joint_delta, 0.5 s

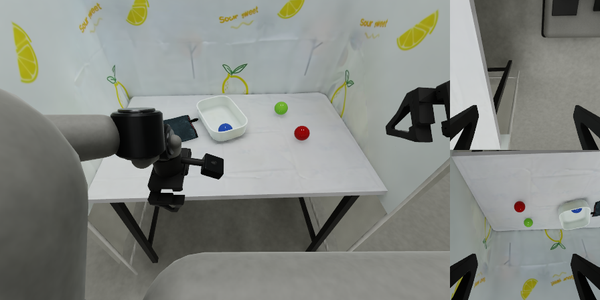R joints 60 87 124 -131 26 -67 -91, 320 -244 403, 56 4 -83, -2 100 4, 89. L joints -57 72 -75 -143 -5 59 -58, 350 170 192, 2 -1 -100, -100 2 -2, 89. Torso joints 658. Base. Camera 61 59 626, 69 0 -72, 0 -100 0

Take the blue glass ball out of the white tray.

L500500500500500500500499 B525504489
